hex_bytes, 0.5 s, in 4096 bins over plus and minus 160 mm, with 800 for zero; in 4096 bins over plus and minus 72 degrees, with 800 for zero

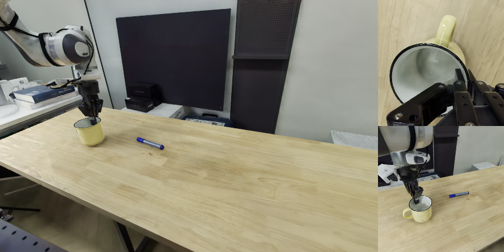R -410 323 674, -5 98 -18, 10 18 98, 9. Camera 393, -3 48 88, 100 6 0

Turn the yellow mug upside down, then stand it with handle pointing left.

7FF7FE7FD800800800FEB
